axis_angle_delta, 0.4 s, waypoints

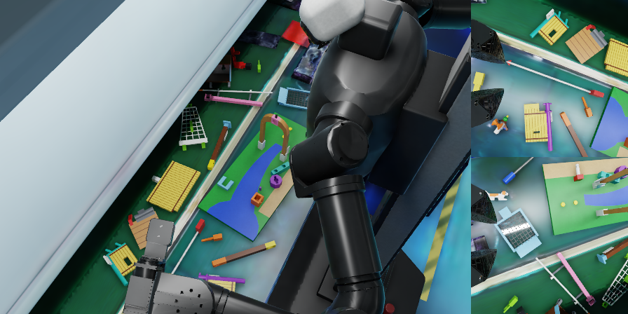R 228 -397 241, 18 32 -93, 95 -31 8, 31. L 238 505 250, 19 -30 -93, -95 -30 -10, 30. Camera -68 731 1265, 26 -50 -83, -89 -46 0

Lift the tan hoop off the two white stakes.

right position: -1.2 1.6 1.5; rotation: -0.50 0.31 0.81 21.9; gripper: 3.0
left position: -1.4 2.7 1.5; rotation: 0.54 0.34 -0.77 22.0; gripper: 3.0
